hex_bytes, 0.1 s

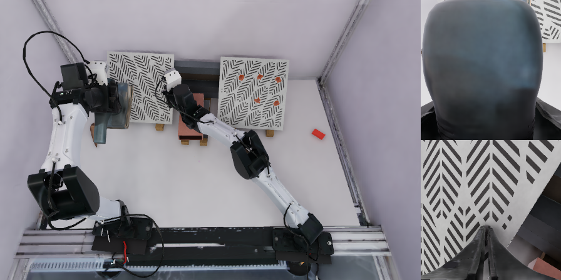R -176 805 722, -55 13 83, 83 -3 56, 0. L -348 691 559, 6 69 72, 100 -2 -7, 65. Camera 928, 0 86 52, 100 0 0

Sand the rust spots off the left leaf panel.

800800800800800800FFF7F080C7EA8017E4800B57
